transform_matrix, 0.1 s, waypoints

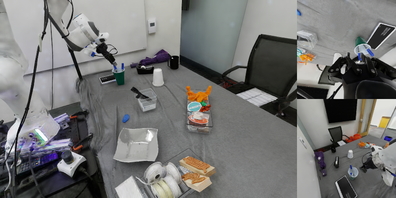R 467 334 203, 43 1 -90, -16 99 -6, 45. Camera 255 -726 608, 32 76 -57, 90 -43 -7
matrix: -0.891 -0.159 0.426 0.467 -0.170 0.985 0.012 0.334 -0.422 -0.062 -0.905 0.203; gripper: 0.045

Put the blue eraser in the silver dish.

matrix: -0.886 -0.294 0.358 0.426 -0.314 0.949 0.000 0.260 -0.340 -0.112 -0.934 0.179; gripper: 0.049
